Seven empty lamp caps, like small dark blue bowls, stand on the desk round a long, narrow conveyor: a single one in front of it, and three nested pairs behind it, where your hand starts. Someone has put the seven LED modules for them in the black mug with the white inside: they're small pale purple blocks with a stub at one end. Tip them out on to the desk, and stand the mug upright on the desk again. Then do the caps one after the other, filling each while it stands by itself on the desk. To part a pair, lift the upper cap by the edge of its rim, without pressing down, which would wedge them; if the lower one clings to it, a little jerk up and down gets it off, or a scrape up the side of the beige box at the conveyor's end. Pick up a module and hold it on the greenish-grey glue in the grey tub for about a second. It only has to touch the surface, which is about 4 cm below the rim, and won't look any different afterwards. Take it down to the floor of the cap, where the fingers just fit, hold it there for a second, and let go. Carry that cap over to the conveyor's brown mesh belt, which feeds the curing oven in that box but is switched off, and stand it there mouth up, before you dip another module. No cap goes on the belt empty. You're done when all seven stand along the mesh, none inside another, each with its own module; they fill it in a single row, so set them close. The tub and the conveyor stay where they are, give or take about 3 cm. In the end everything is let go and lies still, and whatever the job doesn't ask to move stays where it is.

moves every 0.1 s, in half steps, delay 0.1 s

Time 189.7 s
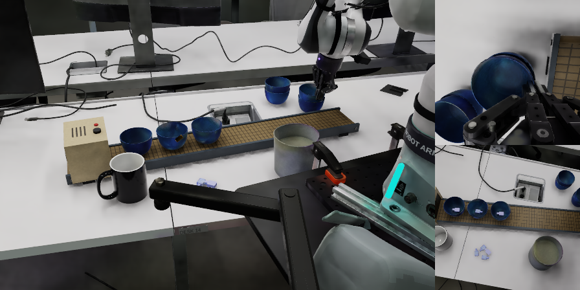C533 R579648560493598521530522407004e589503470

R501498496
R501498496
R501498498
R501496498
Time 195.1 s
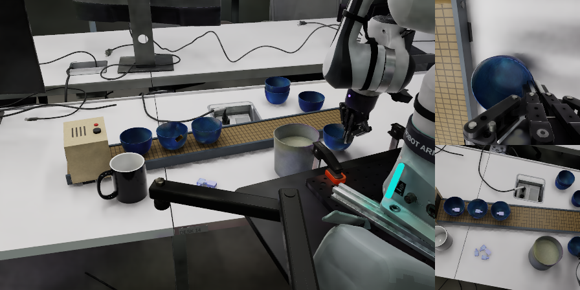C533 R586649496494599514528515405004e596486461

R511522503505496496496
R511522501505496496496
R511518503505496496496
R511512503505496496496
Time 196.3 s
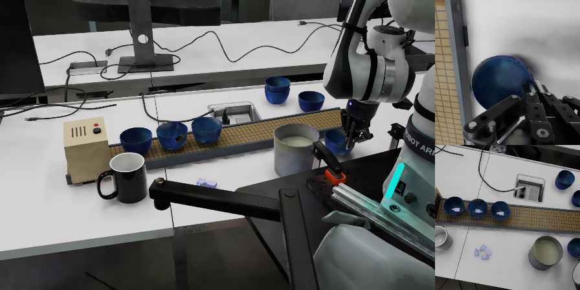C533 R588654496495599516530517406004e596491464

hold
hold
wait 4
R499498498499502502526
R499498498499502502526
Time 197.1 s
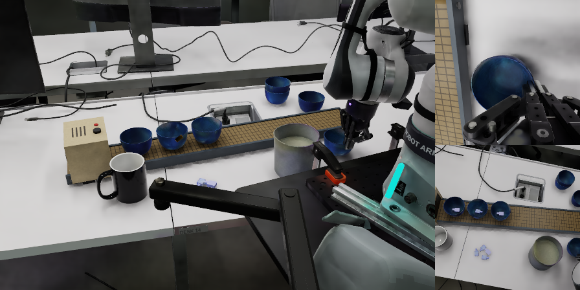C533 R587654496495599517531517407004e596491464

R499498498499502502524
R499498498499502502514
R499498498500502500505
hold
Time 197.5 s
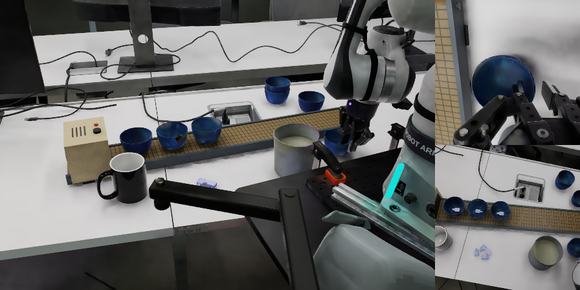C533 R587654496495598517531517406029e596491464

hold
hold
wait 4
R501464498
R502432493
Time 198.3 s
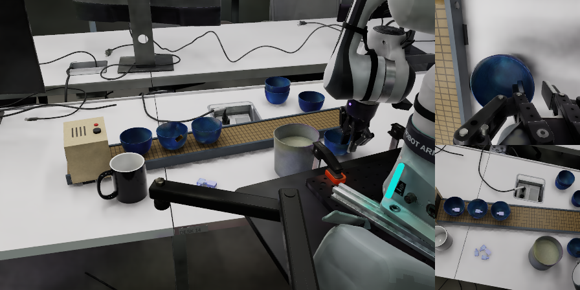C533 R587654496495599516530517406029e596491464

R495408489498500501500
R487398485496502499500
R471402479494502500500
R459408474493502498500
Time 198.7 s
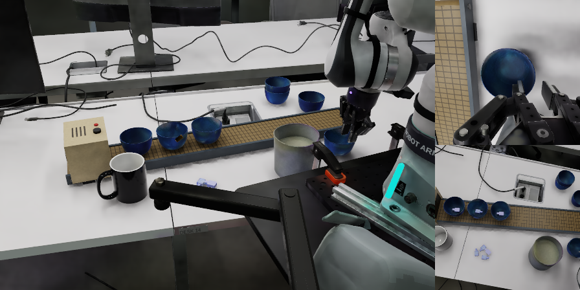C533 R586644496495598517530518406029e594482459

R441424469493502498500
R427434462493500498500
R437452468493500498500
R434464467493500498500
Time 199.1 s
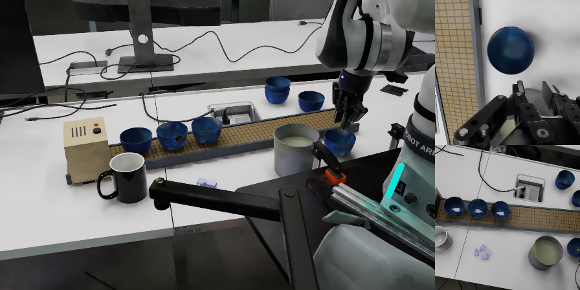C533 R579635493495599515529516406029e589472451

R431472468493502498500
R424474467493502498500
R415480466495502497500
R412484467495502497500
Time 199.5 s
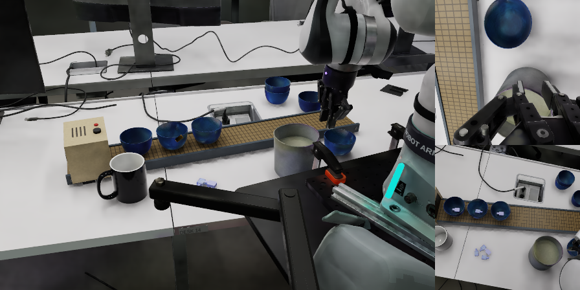C533 R566631487495599512529513405029e578467446

R412488467495502497500
R440492478
R442496479
R438498480495502497500
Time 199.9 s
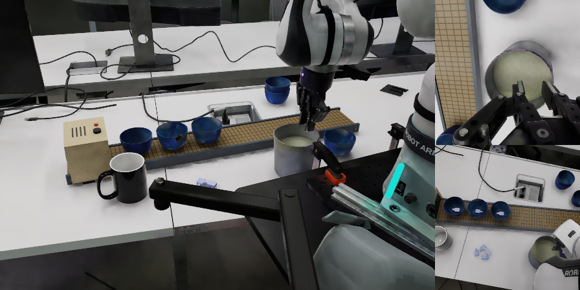C533 R553630482496599511529512405029e568466442

R427502477495504497500
R440500486
R430504489496502499500
R426508490
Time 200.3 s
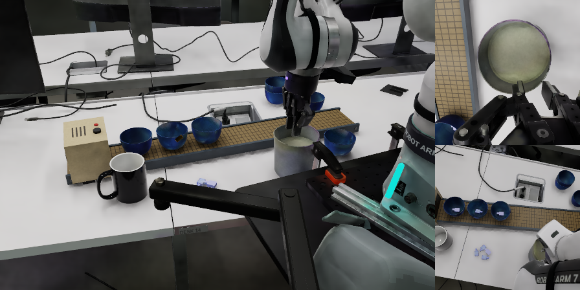C533 R543630477497600509528510405029e560466439

R418514488495502497500
R434514494
R429520491
R426526490495502497500
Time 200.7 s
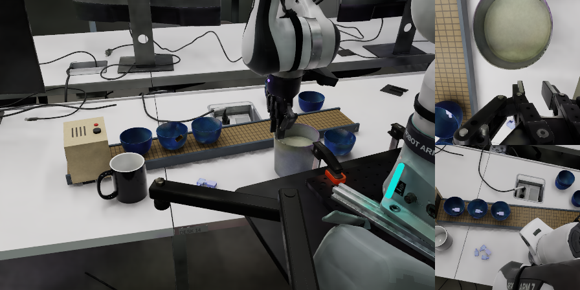C533 R533630473497600508528508404029e553466434

R417532486495504497500
R434530494495504497500
R429534493
R427538492495502497500
